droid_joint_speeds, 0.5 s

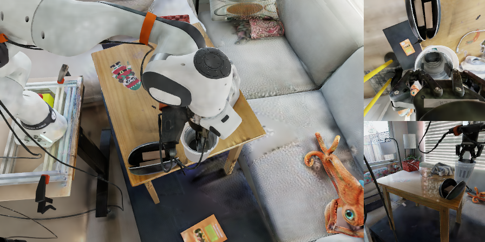R joints -9 19 -14 -86 4 104 -20, 614 -235 135, -1 0 -100, 5 100 0, 60. Camera 539 -530 838, 3 45 -89, 100 -8 0

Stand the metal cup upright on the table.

[0.00, 0.00, 0.00, 0.00, 0.00, 0.00, 0.00, 0.32]
